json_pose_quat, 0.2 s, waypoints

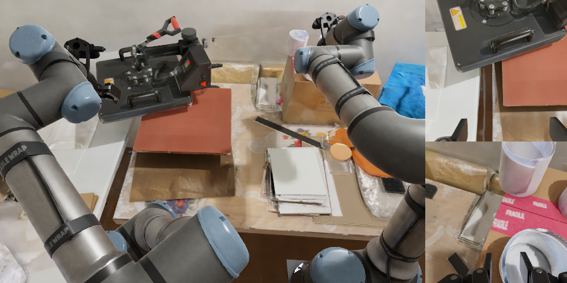R 729 -314 342, 54 17 -83, 34 -94 3, 34. L 377 373 417, 47 1 -89, 2 -100 0, 87. Camera -202 1 968, 63 5 -78, 7 -100 0
{"right": {"position": [0.729, -0.314, 0.342], "rotation": [0.037, -0.940, -0.171, -0.291], "gripper": 0.034}, "left": {"position": [0.377, 0.373, 0.417], "rotation": [0.003, -0.971, -0.008, -0.240], "gripper": 0.087}}

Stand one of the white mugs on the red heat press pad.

{"right": {"position": [0.730, -0.313, 0.337], "rotation": [0.036, -0.941, -0.170, -0.290]}}
